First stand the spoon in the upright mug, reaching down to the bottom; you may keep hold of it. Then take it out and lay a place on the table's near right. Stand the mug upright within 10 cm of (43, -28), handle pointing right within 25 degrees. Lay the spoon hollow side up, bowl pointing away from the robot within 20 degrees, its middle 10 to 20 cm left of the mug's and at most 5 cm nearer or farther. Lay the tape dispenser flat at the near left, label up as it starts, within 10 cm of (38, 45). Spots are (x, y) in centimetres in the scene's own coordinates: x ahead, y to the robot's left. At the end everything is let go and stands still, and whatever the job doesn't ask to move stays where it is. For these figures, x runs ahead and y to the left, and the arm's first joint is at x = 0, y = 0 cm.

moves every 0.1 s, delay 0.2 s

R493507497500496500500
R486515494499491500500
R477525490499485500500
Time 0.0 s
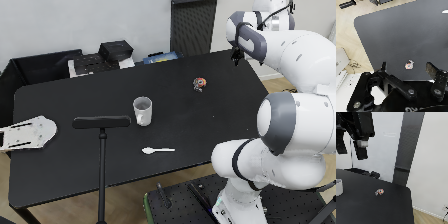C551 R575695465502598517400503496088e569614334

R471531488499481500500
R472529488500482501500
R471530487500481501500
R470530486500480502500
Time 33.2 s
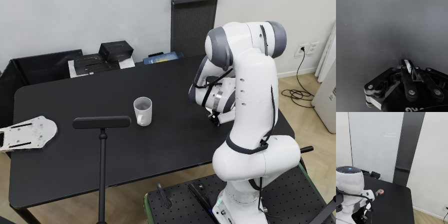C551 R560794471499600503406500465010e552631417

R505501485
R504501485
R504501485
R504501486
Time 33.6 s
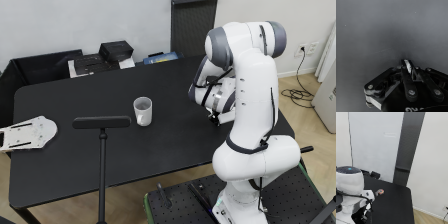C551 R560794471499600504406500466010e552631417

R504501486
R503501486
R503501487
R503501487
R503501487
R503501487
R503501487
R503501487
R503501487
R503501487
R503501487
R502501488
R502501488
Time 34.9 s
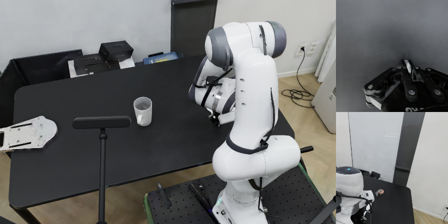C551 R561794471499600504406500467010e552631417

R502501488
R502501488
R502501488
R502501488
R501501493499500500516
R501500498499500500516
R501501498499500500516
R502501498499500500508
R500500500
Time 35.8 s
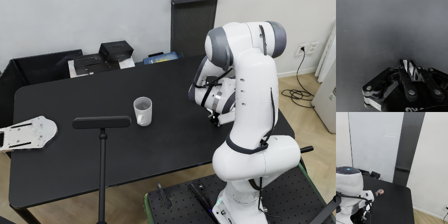C551 R560794470499600504406500466026e552631417

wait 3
R500489500
R500478500
R493458501
R483439502
R466427502500501502540
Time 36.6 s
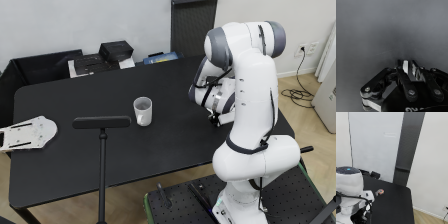C551 R562792471501600503406502465026e550629413

R466438497500502503540
R459440493499503504540
R457442492498503503540
R453440494498503502540
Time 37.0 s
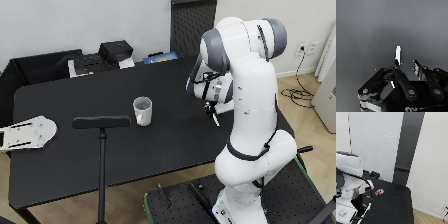C551 R553779474500600504406501465046e548622404

R450445496498503502534
R450452496498503503525
R454460497498503502516
R456467500498503501508
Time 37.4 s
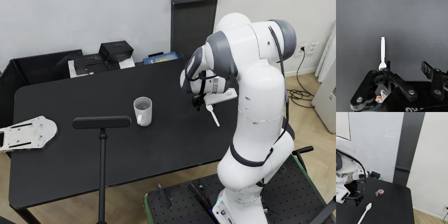C551 R539766474498600503406499465081e549617394

R456472502498503501500
R454475503498503501500
R452478503498503500500
R451480503497503500500
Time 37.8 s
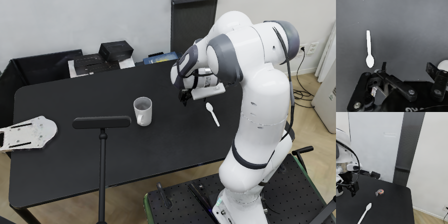C551 R524760475496600502406497466088e548615390

R452483504497503499500
R452486506498503499500
R452490507498503499500
R452492507498503499500
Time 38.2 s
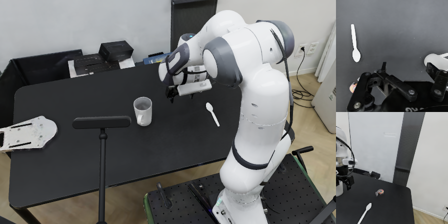C551 R511756476495600501406495466088e545616390

R451494507497503499500
R452494507497504499500
R456494507498504499500
R464495507498504499500
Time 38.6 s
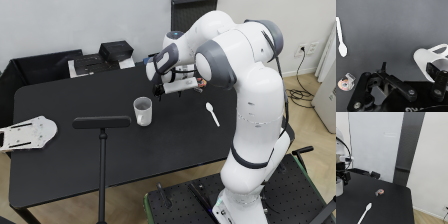C551 R497756477494600500406495466088e540618392

R470495505498504499500
R475494504498503499500
R479493504498503500500
R481493503498503500500
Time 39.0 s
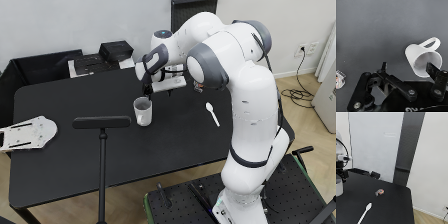C551 R488756479495600500406495467088e536620394

R484492502498504500500
R485492501498504499500
R486492501498503499500
R486492500498503499500
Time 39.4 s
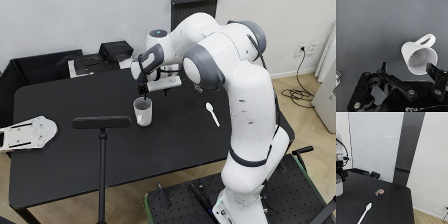C551 R484757480494600500406494467088e534622395

R487492500498503499500
R490492500498503499500
R493492500499503499500
R495492499499503499500
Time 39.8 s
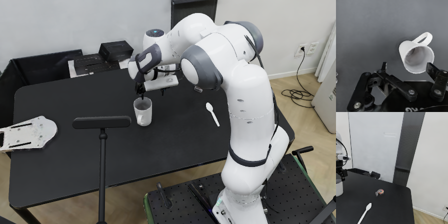C551 R481757480494600499406494467088e533623396

R496491499499503499500
R496491499499503499500
R496491499499503499500
R497492499
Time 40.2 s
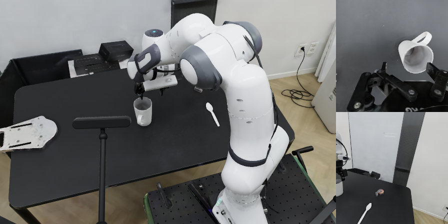C551 R481757480494600499406494467088e532623396

R500494499
R503496500
R504497500
R504498500
